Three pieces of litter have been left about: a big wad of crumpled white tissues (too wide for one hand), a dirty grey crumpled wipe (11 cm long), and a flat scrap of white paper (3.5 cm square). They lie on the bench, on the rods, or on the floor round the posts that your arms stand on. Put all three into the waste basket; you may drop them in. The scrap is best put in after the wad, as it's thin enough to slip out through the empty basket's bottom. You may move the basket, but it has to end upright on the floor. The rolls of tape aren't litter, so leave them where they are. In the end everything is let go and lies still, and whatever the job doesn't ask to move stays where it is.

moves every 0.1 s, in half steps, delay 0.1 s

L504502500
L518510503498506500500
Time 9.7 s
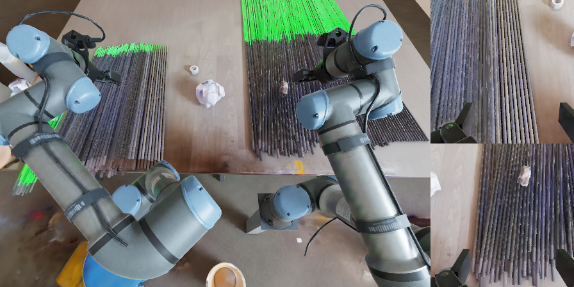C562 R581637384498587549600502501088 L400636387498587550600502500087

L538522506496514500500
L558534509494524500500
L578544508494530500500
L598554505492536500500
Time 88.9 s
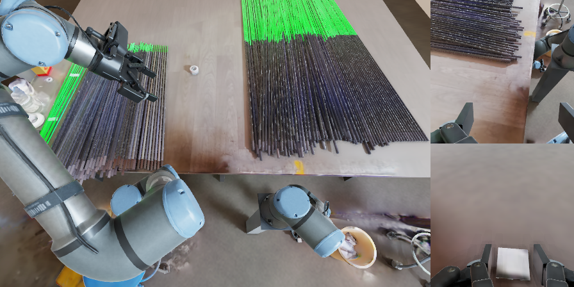C562 R659944266511556418401500487046 L457613358563577511517500401087

hold
R500504500
hold
hold
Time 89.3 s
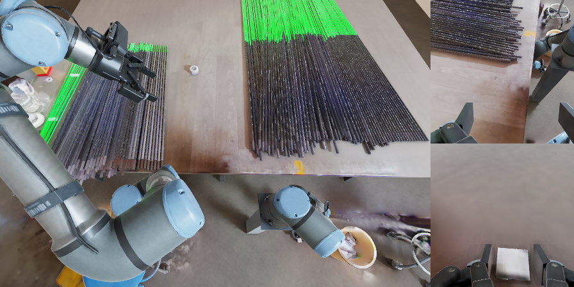C562 R659944266511556418401500487046 L457613358563577511517500401087

R500502500
hold
R500504500
hold
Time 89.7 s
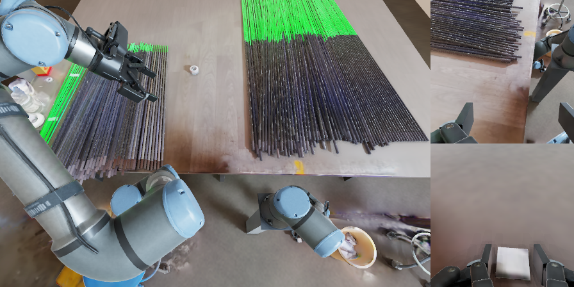C562 R659944266511556418401500487046 L457613358563577511517500401087

hold
R500502500
hold
R500504500
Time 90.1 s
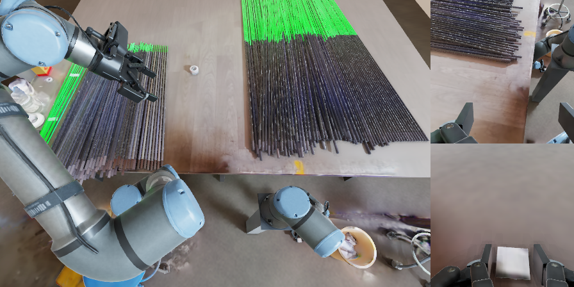C562 R659945266511556418401500487046 L457613358563577511517500401087

R500500500
hold
R502502502
R502504502
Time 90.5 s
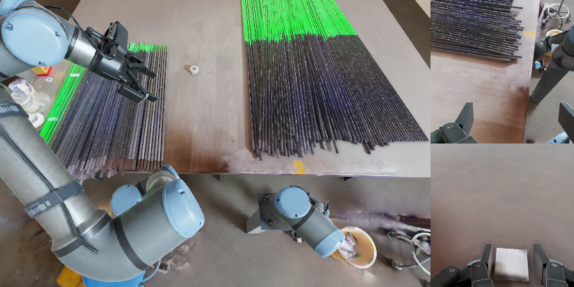C562 R659944266511556418401500487046 L457613358563577511517500401087

hold
hold
hold
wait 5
R500500500500500500479
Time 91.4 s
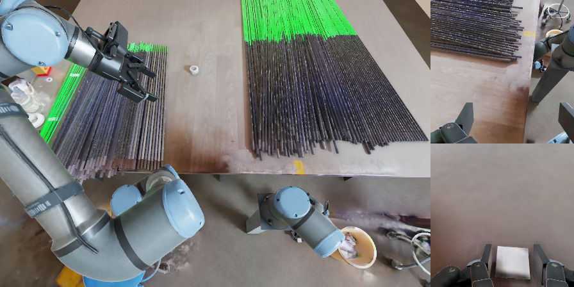C562 R659945266511556418401500487046 L457613358563577511517500401087

R500500500500500500479
R500500500500500500481
R500500500
R500500500
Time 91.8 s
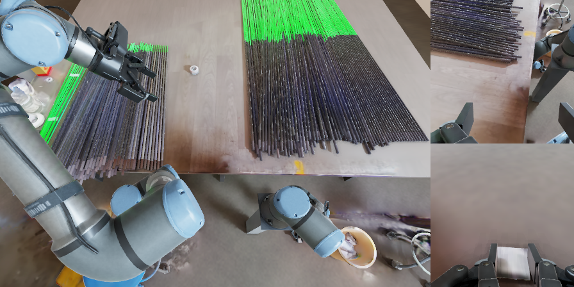C562 R659944265511556418401500487034 L457613358563577511517500401087

R492488498
R498490502500500500514
R498492502
R506498506
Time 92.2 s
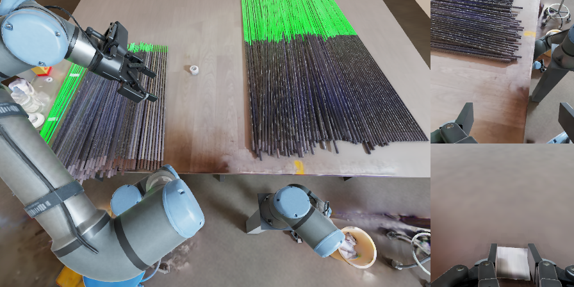C562 R658943265510556418401500487039 L457613358563577511517500401087

R502500502500500500490
R502500502500500500486
R502500502500500500487
hold
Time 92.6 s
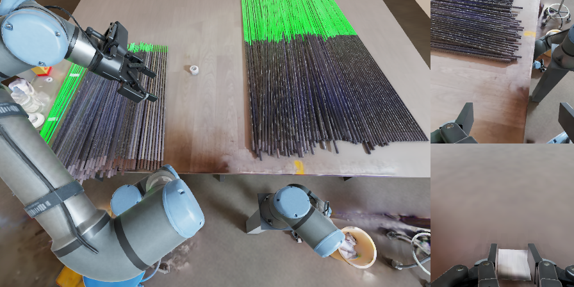C562 R659943265510556418401500487034 L457613358563577511517500401087

hold
R500500500500500500508
R498500500500500500508
R498502500500500500508
hold
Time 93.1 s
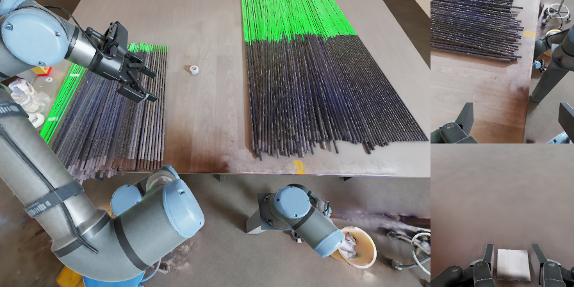C562 R658943265510556418401500487042 L457613358563577511517500401087

R502504500
R498504498
R498506498
R498504498
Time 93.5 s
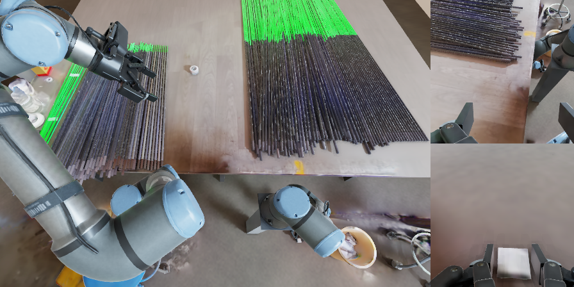C562 R658944266511556418401500487042 L457613358563577511517500401087

hold
R500502500
hold
hold
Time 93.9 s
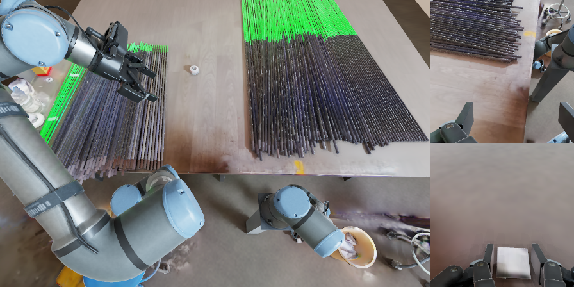C562 R658944266511556418401500487042 L457613358563577511517500401087

hold
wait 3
R500502500
R500504500
hold
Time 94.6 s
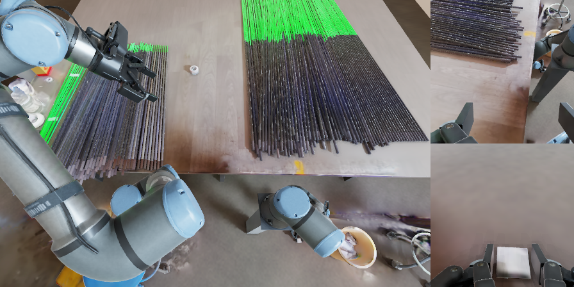C562 R658944265510556418401500487042 L457613358563577511517500401087

hold
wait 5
R500498500
hold
hold
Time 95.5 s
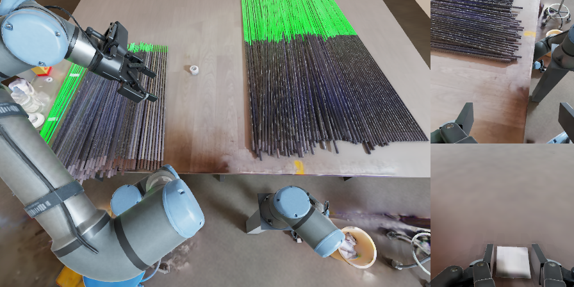C562 R658945265510556418401500487042 L457613358563577511517500401087

R504500504
hold
hold
hold
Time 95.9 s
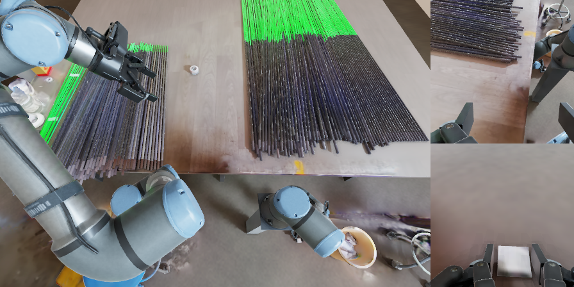C562 R659944266510556418401500487042 L457613358563577511517500401087

hold
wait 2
R500500500500500500483
R500500500500500500483
R500500498500500500484
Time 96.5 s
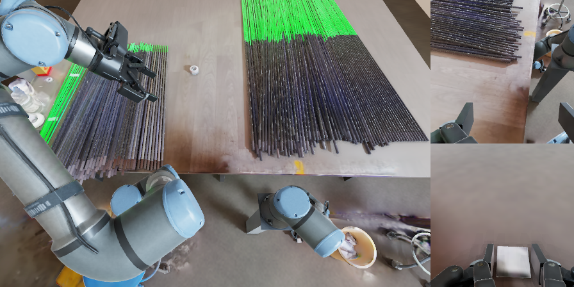C562 R658944266510556418401500487038 L457613358563577511517500401087

R500500498500500500492
R500500498500500500492
R500500498500500500492
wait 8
R500490500
R500482500
R508468496508488504490
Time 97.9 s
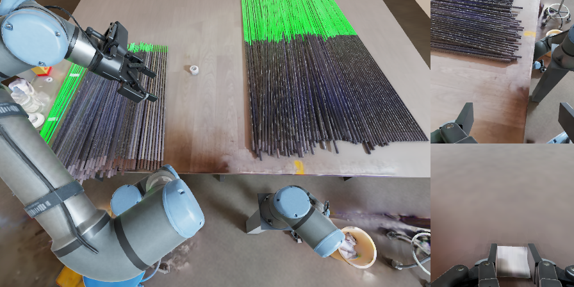C562 R658944265510556418401500487034 L457613358563577511517500401087

R516462493518474509490
R523462483523464513490
R529468480523464513490
R529468478523466513490
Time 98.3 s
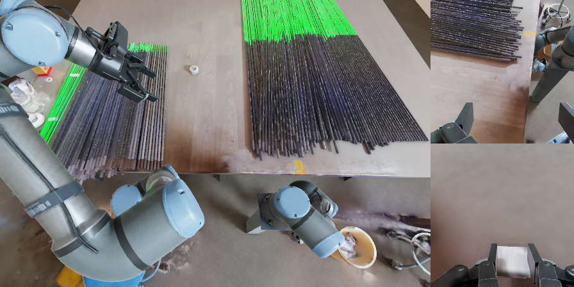C562 R660938263519565427404496471034 L457613358563577511517500401087

R527464479523466513490
R525462481525466511490
R525462481523464511490
R523460481523464513490
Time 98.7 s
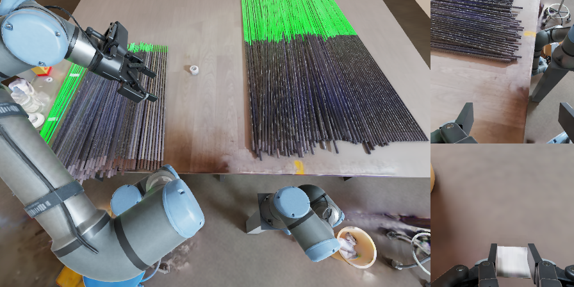C562 R665931258528577443413495450034 L457613358563577511517500401087

R525460481523464513490
R527452481525466513490
R529444480523466511490
R535414484520472509490
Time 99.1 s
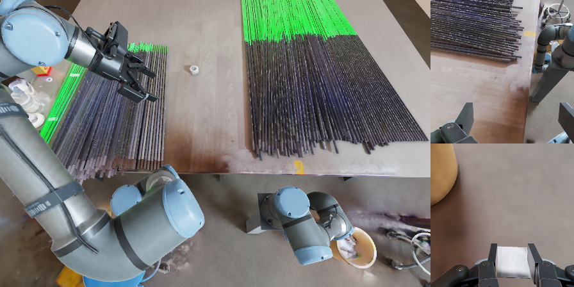C562 R669922254532588465429497429034 L457613358563577511517500401087

R541392488514478507490
R544374496508488502490
R542374498502494500490
R540374500
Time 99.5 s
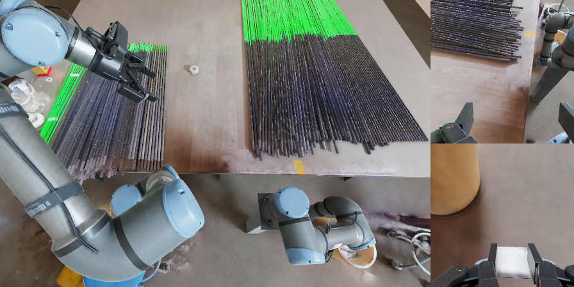C562 R675904252532591473437500423034 L457613358563577511517500401087

R540374500
R540374500
R540372500500498498490
R540372502
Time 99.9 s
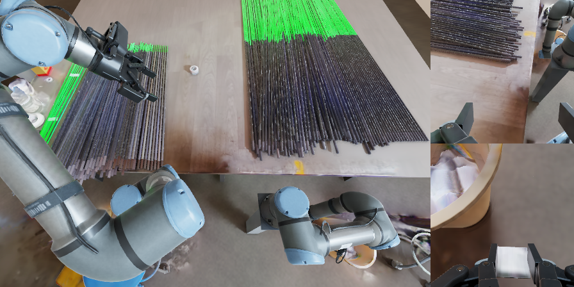C562 R681881252532591473437499422034 L457613358563577511517500401087

R540372502
R526420501
R514466501
hold
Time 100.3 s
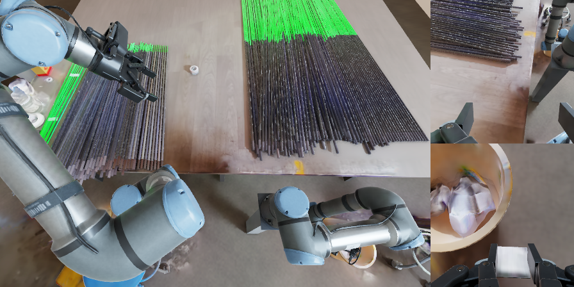C562 R687863252533590473437500422034 L457613358563577511517500401087

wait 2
R514506503498498498490
R548520505496496494490
R592536507493492490490
R630546511491490485490
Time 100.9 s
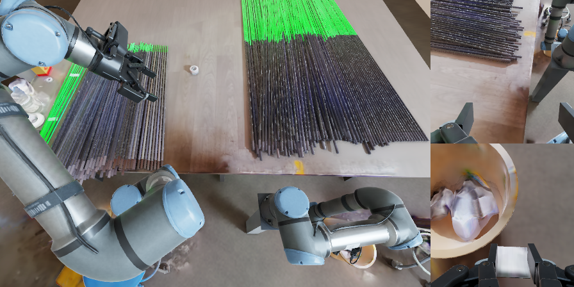C562 R692865252536589472439500421034 L457613358563577511517500401087

R651546516487488483490
R655540519487488481490
R641528518487490483490
R613518514491492487490
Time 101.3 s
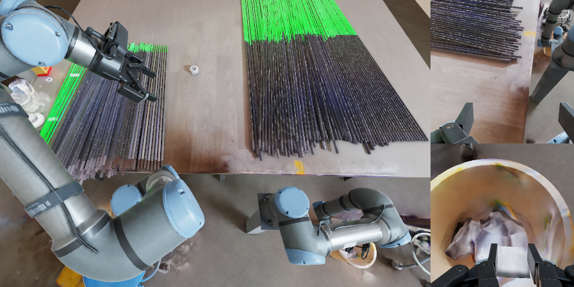C562 R722873255549581468445501416034 L457613358563577511517500401087

R573508512492496492490
R532504506
R506502502
hold
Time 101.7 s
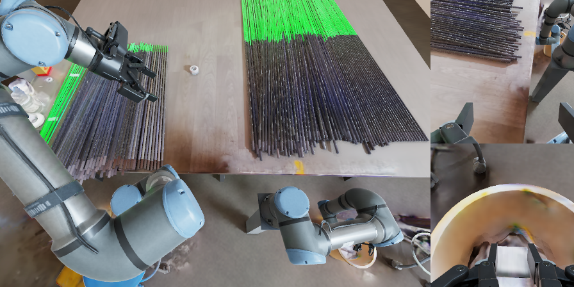C562 R732874256552578467446500416034 L457613358563577511517500401087

hold
hold
R500498502500500500537
R500496502500500500537
R500490502500500500537
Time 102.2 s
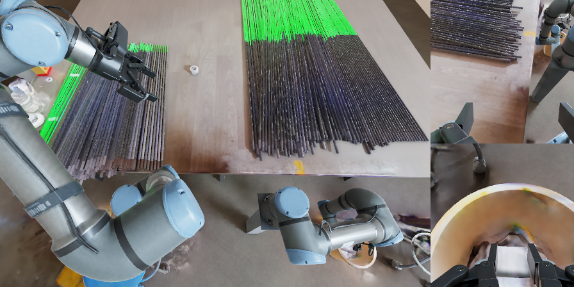C562 R731874257552579467446500416046 L457613358563577511517500401087

R504482500500500500524
R483450509509502513511
R463422516519506525500
R447400521524508533500
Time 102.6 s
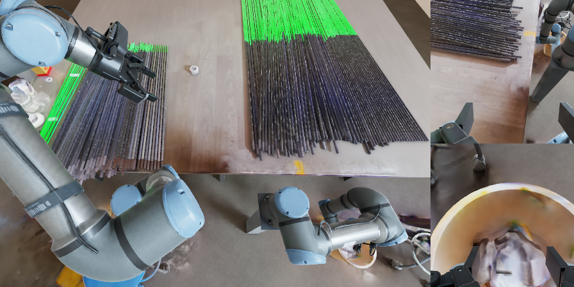C562 R729869257548582469446500416071 L457613358563577511517500401087

R449400521524508531500
R447400521524508531500
R447400521524510531500
R447400521524508533500
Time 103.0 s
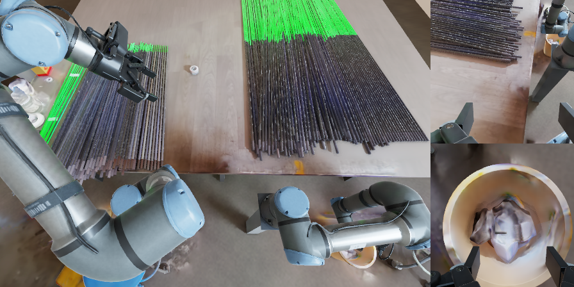C562 R718852261528594481442501419071 L457613358563577511517500401087

R447402521524508533500
R467436512515506521500
R488472505506504508500
hold
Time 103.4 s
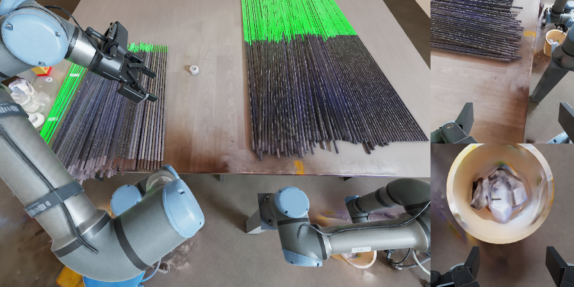C562 R710837265510599492438500422071 L457613358563577511517500401087

hold
hold
hold
hold
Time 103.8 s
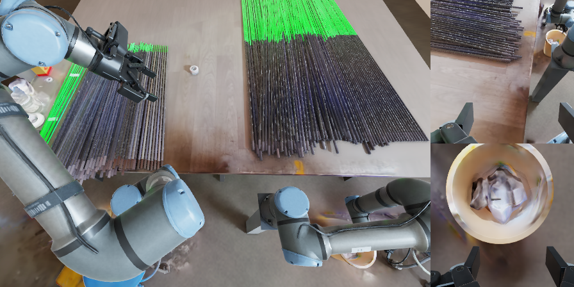C562 R710837265510599491438500422071 L457613358563577511517500401087

hold
hold
hold
hold
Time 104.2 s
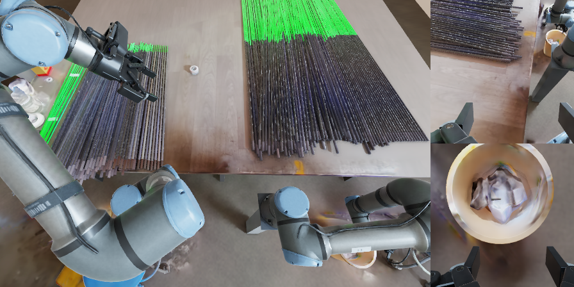C562 R710837265510599491438500422071 L457613358563577511517500401087

hold
hold
hold
hold
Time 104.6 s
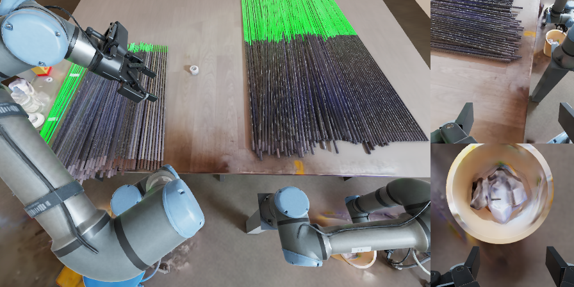C562 R710837265510599491438500422071 L457613358563577511517500401087

done
